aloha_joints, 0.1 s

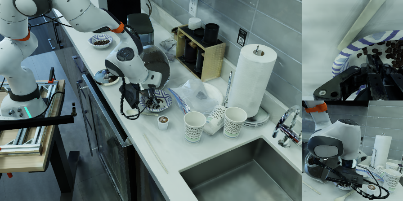R joints -25 20 18 -131 37 170 -68, 599 -76 17, 38 16 -91, -38 92 1, 7. Camera 506 -1091 921, 5 76 -65, 100 -6 0
[-0.437, 0.348, 0.320, -2.295, 0.651, 2.965, -1.182, 0.08]

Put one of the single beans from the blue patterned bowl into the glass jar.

[-0.437, 0.334, 0.323, -2.306, 0.653, 2.963, -1.179, 0.00]
